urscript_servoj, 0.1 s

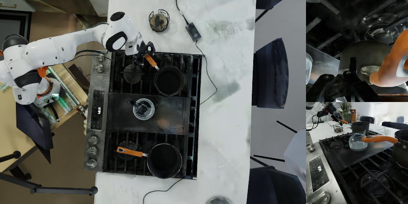R joints -34 13 15 -104 -44 126 89, 605 -330 169, 6 -57 -82, 100 9 1, 55. Camera 447 -565 1469, 2 3 -100, 78 -62 0
servoj([-0.5872, 0.2271, 0.2597, -1.8210, -0.7707, 2.2008, 1.5605])
rq_move(90)

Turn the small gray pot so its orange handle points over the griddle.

servoj([-0.6197, 0.2906, 0.2584, -1.7424, -0.7367, 2.2023, 1.4881])
rq_move(89)
